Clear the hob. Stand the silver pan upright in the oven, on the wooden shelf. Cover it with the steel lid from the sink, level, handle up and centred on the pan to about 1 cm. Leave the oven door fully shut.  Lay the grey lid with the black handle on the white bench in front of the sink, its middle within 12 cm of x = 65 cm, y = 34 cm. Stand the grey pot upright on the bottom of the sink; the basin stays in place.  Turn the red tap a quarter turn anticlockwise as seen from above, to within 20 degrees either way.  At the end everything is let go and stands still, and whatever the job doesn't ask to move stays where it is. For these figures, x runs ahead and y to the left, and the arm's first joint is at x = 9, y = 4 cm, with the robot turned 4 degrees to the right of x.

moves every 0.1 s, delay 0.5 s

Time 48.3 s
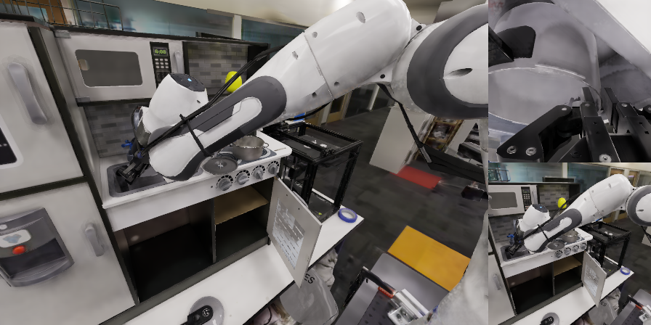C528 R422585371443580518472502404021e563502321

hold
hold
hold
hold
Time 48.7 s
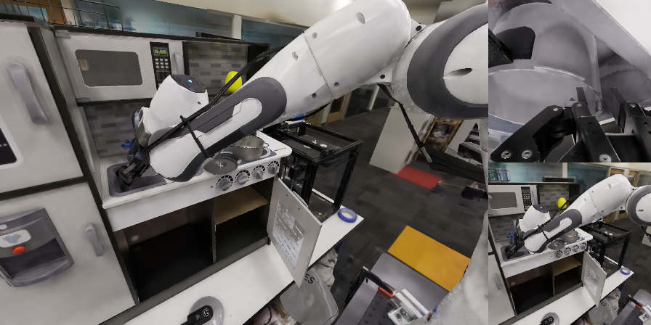C528 R422585371443580518472502404029e563502321

R504489499
R508478498
R511472497
R511474496
R505488498
R502498499
R499503500
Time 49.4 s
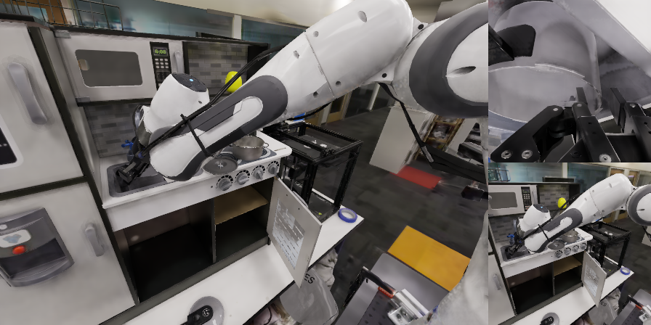C528 R422583371442580518472501404029e564501321

hold
hold
hold
hold
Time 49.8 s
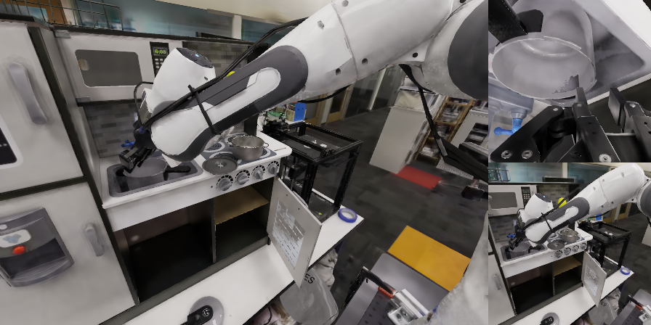C528 R426574370442580518472501404029e568496318

hold
hold
hold
R504497515502505503494
R507493529503510507494
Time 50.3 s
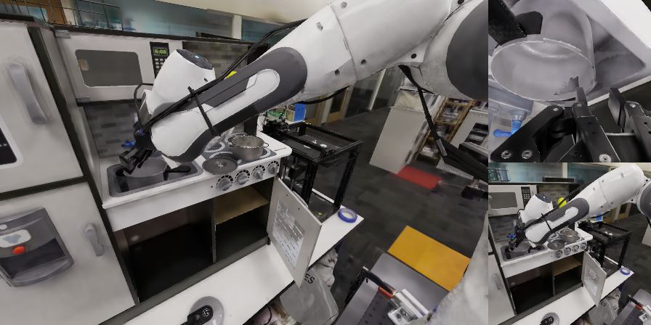C528 R426574370442580518472501404029e568496318

R510492537505512509491
R510492533505512509495
R509490532505512509491
R509491533505512509494
R508492531505511508491
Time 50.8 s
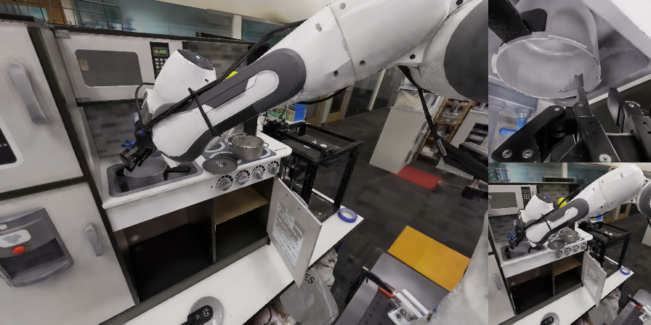C528 R426573374441578521468501405024e568497318

R506494526505509507494
R505495520503507506500
R504497512502504504500
R504498510501504503495
